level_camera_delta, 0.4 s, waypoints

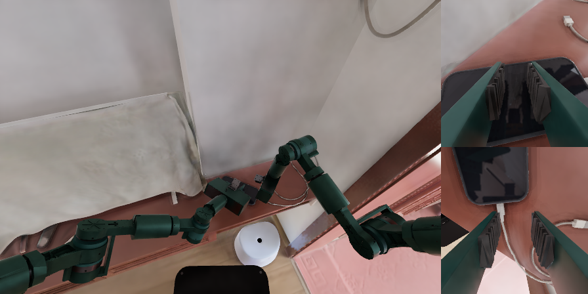R 170 779 373, -4 100 9, 49 -5 87, 32. L 73 795 406, 43 63 64, 83 1 -56, 23. Base. Camera 832, -1 79 61, 100 1 0

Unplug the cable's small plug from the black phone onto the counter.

R496502495495494497499 L500500500499499500499 B500500501
